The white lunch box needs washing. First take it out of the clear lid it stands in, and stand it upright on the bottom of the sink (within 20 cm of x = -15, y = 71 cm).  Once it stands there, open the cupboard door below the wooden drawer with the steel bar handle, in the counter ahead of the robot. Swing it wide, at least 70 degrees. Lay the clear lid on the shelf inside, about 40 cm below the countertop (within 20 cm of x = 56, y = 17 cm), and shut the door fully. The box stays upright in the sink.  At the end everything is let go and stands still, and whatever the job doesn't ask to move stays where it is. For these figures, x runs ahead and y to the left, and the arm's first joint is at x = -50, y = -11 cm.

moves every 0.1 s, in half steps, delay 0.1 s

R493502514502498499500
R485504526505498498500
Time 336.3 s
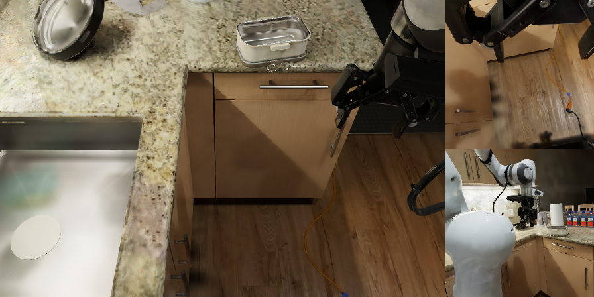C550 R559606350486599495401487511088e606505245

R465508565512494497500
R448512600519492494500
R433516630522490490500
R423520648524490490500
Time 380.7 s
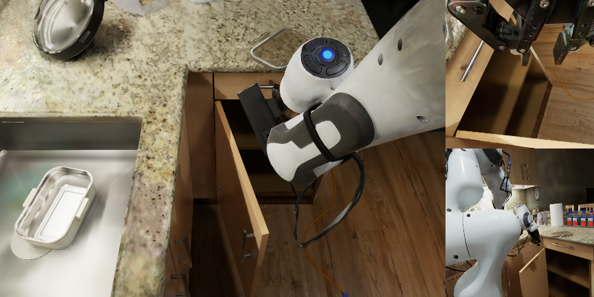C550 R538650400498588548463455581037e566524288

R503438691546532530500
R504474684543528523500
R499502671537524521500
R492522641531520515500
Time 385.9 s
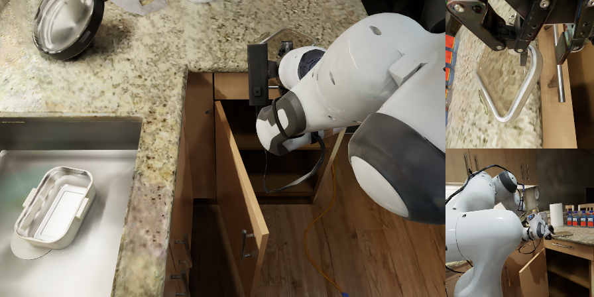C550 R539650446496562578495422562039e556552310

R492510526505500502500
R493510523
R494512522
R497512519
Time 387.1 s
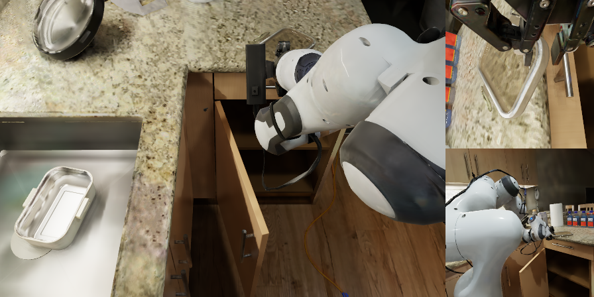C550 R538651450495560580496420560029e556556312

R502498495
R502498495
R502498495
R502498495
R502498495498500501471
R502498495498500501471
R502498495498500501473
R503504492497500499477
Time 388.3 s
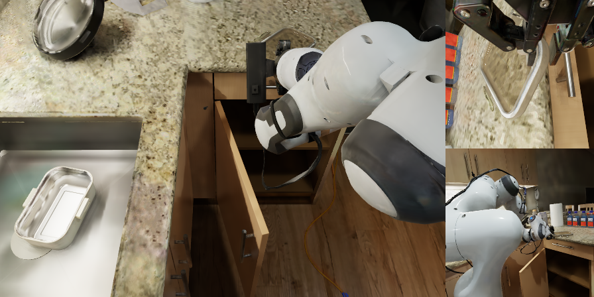C550 R538650450495560580497420559022e556556312

R500508496
R500508496
R498508496
R498508496
R498508496
R498508496
R498506496
R498506496
R498506496
R499506498
R498494496
R500480496
R500448489
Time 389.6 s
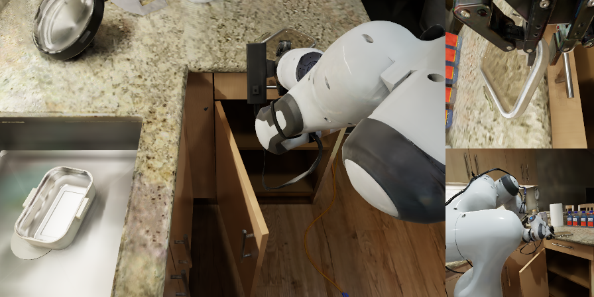C550 R538650449495560580496420560022e556555312

R500416485
R501394471
R505382461
R507394456502502499480
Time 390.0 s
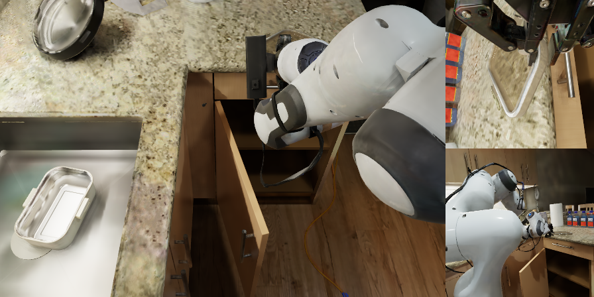C550 R537641445494561579496421561018e557547307

R509408457502502499482
R509426472504502500483
R511436486506502499483
R512446503507502501490
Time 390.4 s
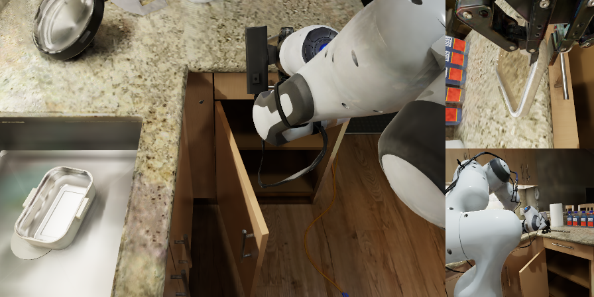C550 R537635437495563577496422563017e557539300

R511450515509502500490
R510452522509500500490
R507454525509500500490
R505452526509500500490
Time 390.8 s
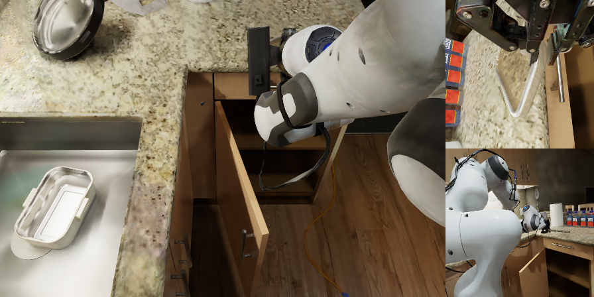C550 R538635436495564577496423564017e558537299

R503452527509500500490
R502458525509500500490
R497470519507500501490
R495484513
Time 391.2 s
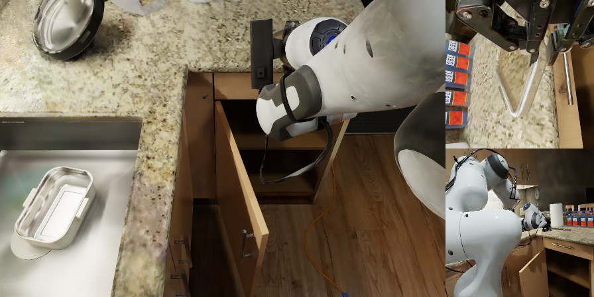C550 R539629438495562579496421561017e559536298

R494496507
R497502503
R499504503
R499504503
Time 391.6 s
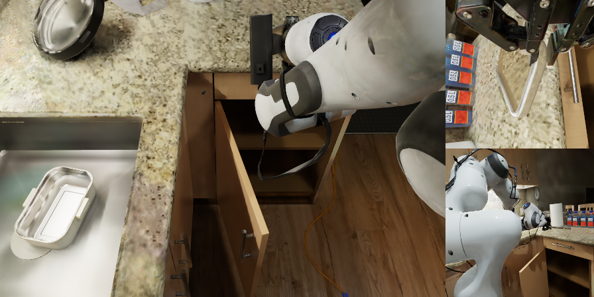C550 R538628439494561579496421561017e559536298

R502504504
R502504504
R502504504
R502504504
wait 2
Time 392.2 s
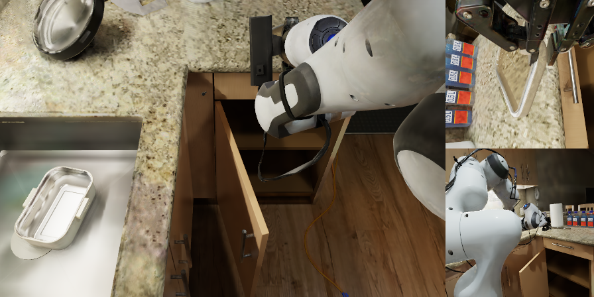C550 R538629439495561579496421561017e558536298

hold
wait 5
R507498490
R512498484499498498490
R532494458497496497490
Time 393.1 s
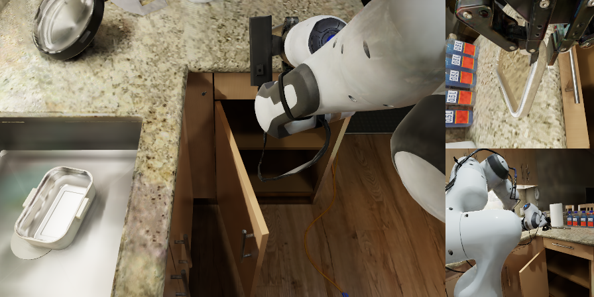C550 R538628439495560580496420560017e559536298

R549492433495492493490
R565486404490490493490
R573480383488486492490
R574476365485482491490
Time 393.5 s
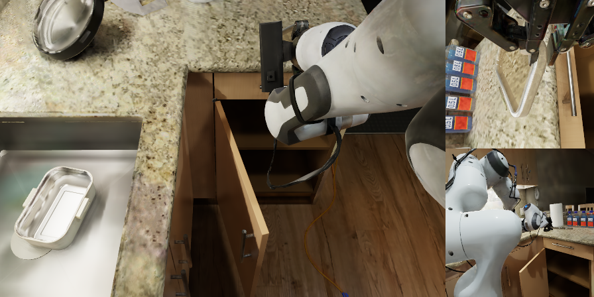C550 R547628434496560580492420560017e562532296

R573474354483480492490
R573478348482480493490
R571482344482480493490
R559500352482478493490
